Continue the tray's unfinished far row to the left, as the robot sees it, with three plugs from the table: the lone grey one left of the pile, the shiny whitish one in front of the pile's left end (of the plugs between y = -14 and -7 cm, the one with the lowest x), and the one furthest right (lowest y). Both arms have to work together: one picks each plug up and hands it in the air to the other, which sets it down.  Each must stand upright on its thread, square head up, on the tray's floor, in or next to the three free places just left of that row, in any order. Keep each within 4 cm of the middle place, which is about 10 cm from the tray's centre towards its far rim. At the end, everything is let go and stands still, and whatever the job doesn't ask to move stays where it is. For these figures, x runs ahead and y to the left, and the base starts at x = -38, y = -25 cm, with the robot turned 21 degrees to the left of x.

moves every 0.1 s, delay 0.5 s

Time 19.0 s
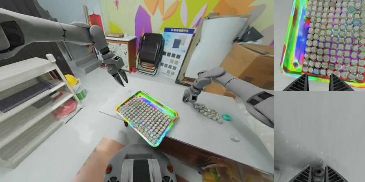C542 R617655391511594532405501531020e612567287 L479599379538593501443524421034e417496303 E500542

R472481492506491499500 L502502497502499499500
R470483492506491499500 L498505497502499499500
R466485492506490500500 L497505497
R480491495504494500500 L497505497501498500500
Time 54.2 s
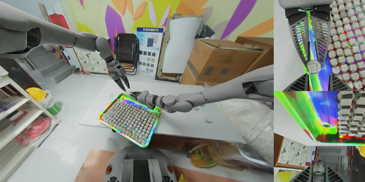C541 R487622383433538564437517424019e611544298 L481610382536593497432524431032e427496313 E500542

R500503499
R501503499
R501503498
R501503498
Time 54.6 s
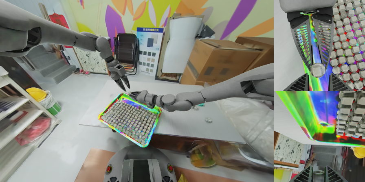C541 R486623383431538562441520422019e610544299 L481609382536593497432524431032e428495314 E500542

R500503499
R500502499
R501502499
hold
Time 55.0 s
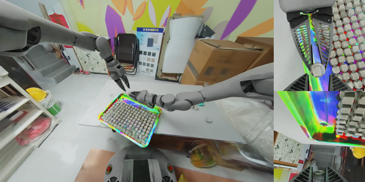C541 R485623383431538561441520421019e610544299 L480609382536593497432524431032e428495313 E500542

hold
hold
L503506500498495500500
L506512500496491501500
L503511501497493502500
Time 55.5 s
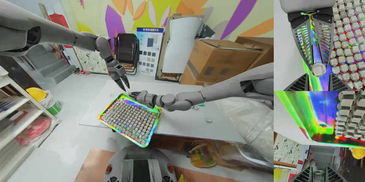C541 R485623383431538561442520421019e610543299 L481609382536593497432524431032e428495314 E500542

L501511499497494502500
L501512499497493501500
L501512499497493501500
L501508499498495501500
L500507499
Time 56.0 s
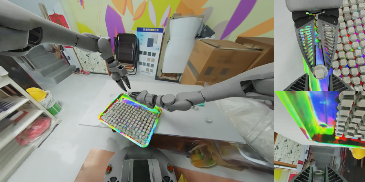C541 R486623383431538561442520421019e610543299 L483611382536593497437521425032e429495314 E500542

L500507500
L500508500
L499508500
L499507501
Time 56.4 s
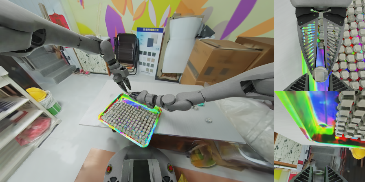C541 R486623383431538561442520421019e610543299 L484615382535594497443518420032e430496314 E500542

L498507501
L498505501
L497504501
L497504501500499501478
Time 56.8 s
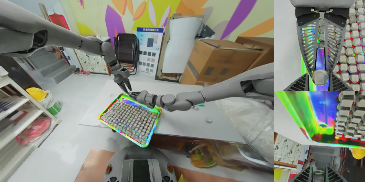C541 R486623383431538561442520421019e610543299 L485616382535593496443518420032e431496315 E500542

L497504501500500501478
L497504501500500501489
L498502502500499501495
R498498500 L497501502500499501495
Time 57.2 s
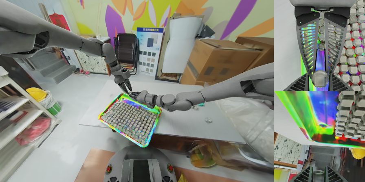C541 R486623383431538561442520421019e610543299 L485617382535593496443518420032e431497315 E500542

R498498500 L497501502500499501495
R498498500 L497501502500499500505
R499498501 L497501502
R499498501 L497501502
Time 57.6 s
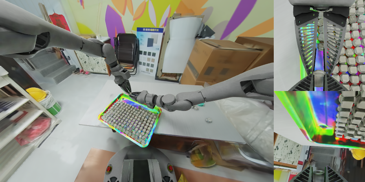C541 R486624382431539561442520421019e610544299 L485618381535594496443518420015e431497315 E500542

R499498501 L498500502
R499498501 L498500502
R499498501501500501530 L498500502
R499498500501500501530 L498500502
R501499499500501500519 L498501501
R502498499
R511495493
R520492487
R529493484499495493500 L503500500501500502500
R533495484497490488500 L506501500501499503500
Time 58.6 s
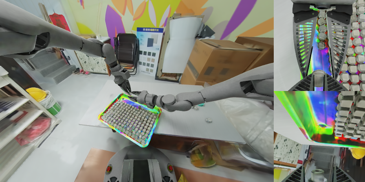C541 R485623382430538561442520421047e611543298 L484618382535594496444518419015e431497315 E500542

R523492495499494491500 L506499499
R524492499500496493500 L505500499500500502500
R531499492498494491500 L506501499500500502500
R537498494498493490500 L507501498500499503500
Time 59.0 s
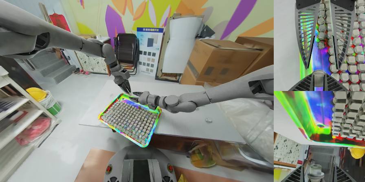C541 R491622375430542558445520419047e615539295 L484618382534594497444518419015e432497315 E500542

R537495497498494491500e514490476 L508501498
R539497498498495491500e513494476 L508501499500499502500
R541499498498495492500 L508502499501499502500
R526499500499497495500 L507501499
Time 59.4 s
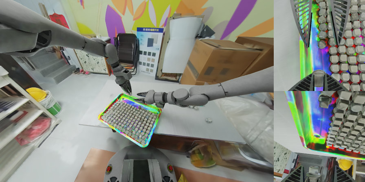C541 R503622370431554548458524412047e622530288 L486619382530595498444516419015e434496315 E500542

R526499502500498495500 L506501498500500502500
R533502497499497493500 L506502499
R540502499498496493500 L508503499500500502500
R526499502499498496500 L506502499
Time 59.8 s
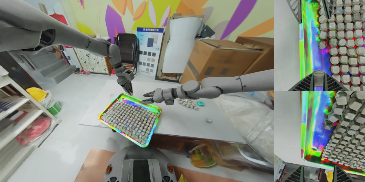C541 R515622368433563540468524408047e626527281 L489620382528596498445515418015e436495315 E500542

R526499502500499496500 L507503498500499502500
R532502497499497494500 L508504498
R540502499498497493500e503492491 L510505498500499502500
R526500502499498496500e501491497 L508503498
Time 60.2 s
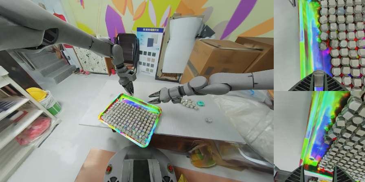C541 R527622366436569535475524406047e628525276 L490621382525597499445513418015e439495316 E500542

R523497504500498496500 L508504498500500501500
R530500498499496495500 L508505497500500502500
R538502498499496494500 L510506497
R524499501500498497500 L508504498
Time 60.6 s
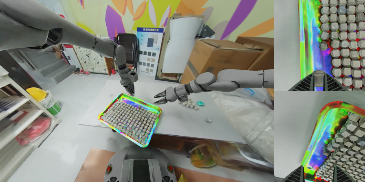C541 R539624364440574530480523405047e630524272 L492623382522597500446512417015e442495316 E500542

R523500500499499497500 L507505498500499501500
R531503496498497495500 L507506499500499502500
R538503497499497494500 L509507498500499502500
R524500500500498496500 L507505498
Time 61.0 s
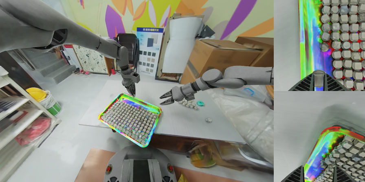C541 R551624364444579526487523403047e630522270 L494624381520598500446511417015e445495316 E500542

R523500499499498497500 L507505498500500501500
R531503496498497495500 L508507498500499502500
R538505495498497494500 L509508498500499502500
R523502498499498497500 L506505499
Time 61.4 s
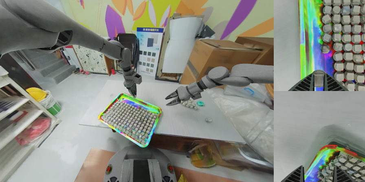C541 R561626362448582522491521403047e631522268 L496627381517598500446510416015e447496317 E500542

R523502498499498497500 L506506499500500501500
R531504495498497495500 L507507499501499502500
R538505493498497494500 L508509498
R523503497499498496500 L507506497500500501500
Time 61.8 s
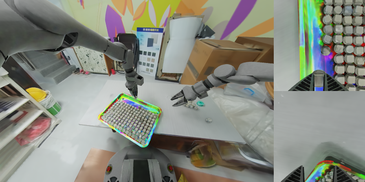C541 R574627361453586518496519402047e631521267 L498629381515599501447508416015e451497317 E500542

R523503496499498497500 L506507497499500502500
R531504493498497495500 L506508498500499502500
R538507492498497494500 L507510497500499502500e506509502
R523504495499498496500 L505506497
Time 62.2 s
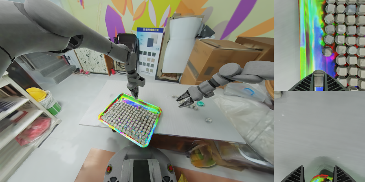C541 R585628359457589515501517401047e631521267 L499632381512599502448508415015e454499317 E500542

R523505494498498496500 L503508497499499502500
R530506492497497495500e499495506 L503509499
R537508491497496494500 L505511498500500502500
R523505494498497496500 L504507498
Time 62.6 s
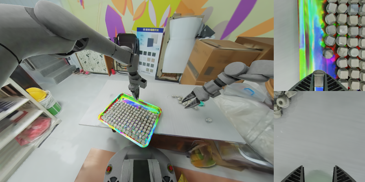C541 R595629357462592512505515401047e631521267 L501634381510599503448507415015e456501318 E500542

R523506492498497496500 L503507499500500502500
R531507490497497494500 L502509500501499502500
R537508489497497493500 L503512499500499503500
R523506493498497496500 L502508498
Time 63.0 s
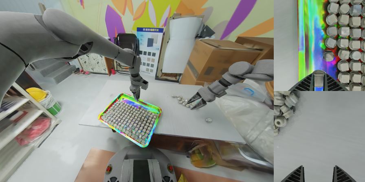C541 R606631354467594508509511401047e631520268 L502637380507600502449506414015e458503318 E500542

R523508491498497496500 L501509498
R529509490497496494500 L499511499500499502500
R535510489496496493500 L500513499501499503500
R522506493497497495500 L501508499
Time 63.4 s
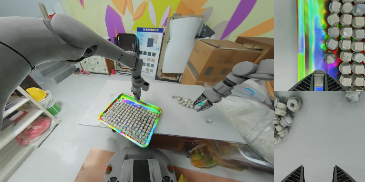C541 R617633352474596504513508401047e630520270 L503640380505600503450505414015e461506318 E500542

R522509491497497494500 L500503499
R526510491497496493500
R527512490496496493500
R522510492497496494500
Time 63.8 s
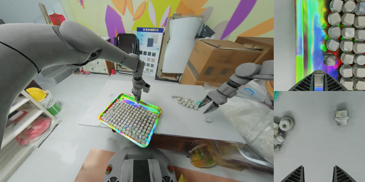C541 R628636348481598499518503402047e630520272 L503644380502600503451504413015e464508318 E500542

R512506496499497497500
R508507498498497497500
R509509497497497495500e496497510
R508510497498497495500
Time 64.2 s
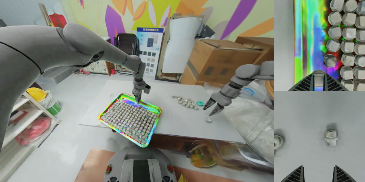C541 R638639344490599494523496403047e629521275 L504645380502600503451504413015e465509318 E500542

R507508498498498495500
R506507498498498496500
R506506498499498497500
R506505498499499497500
